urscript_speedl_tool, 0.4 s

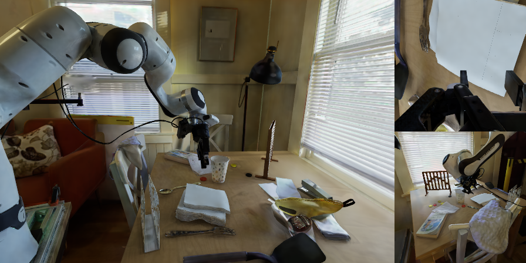R 38 318 751, 13 77 -63, -16 64 75, 45. Camera 438, 0 23 97, 100 -2 0

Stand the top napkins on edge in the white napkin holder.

speedl(in_tool([0.032, 0.093, 0.060, 0.13, 0.02, 0.01]), a=5)
rq_move(153)
